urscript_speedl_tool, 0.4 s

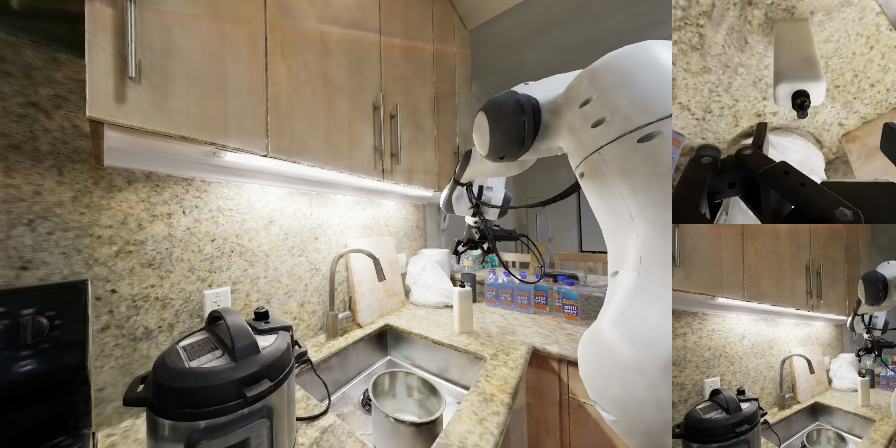R 498 149 884, 0 91 42, -100 0 1, 79. Camera 588, 0 -1 100, 100 2 0

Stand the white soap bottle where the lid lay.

speedl(in_tool([0.001, 0.000, -0.001, 0.00, 0.00, 0.00]), a=5)
rq_move(0)
